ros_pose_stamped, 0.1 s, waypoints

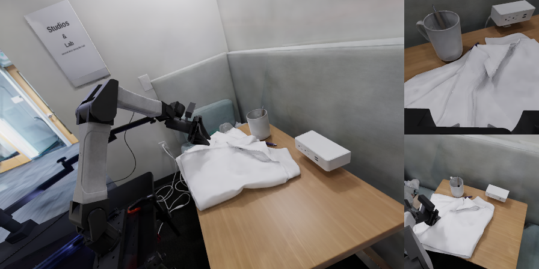R 404 267 93, 71 -39 -59, -48 -88 -1, 41. Camera 307 -357 477, 12 87 -47, 87 -32 -37
pose: {position: {x: 0.4044, y: 0.2665, z: 0.0935}, orientation: {x: 0.863, y: -0.223, z: 0.440, w: 0.110}}
gripper: {position: 0.0408}

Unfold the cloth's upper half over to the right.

pose: {position: {x: 0.4036, y: 0.2664, z: 0.0738}, orientation: {x: 0.866, y: -0.219, z: 0.435, w: 0.113}}
gripper: {position: 0.0403}
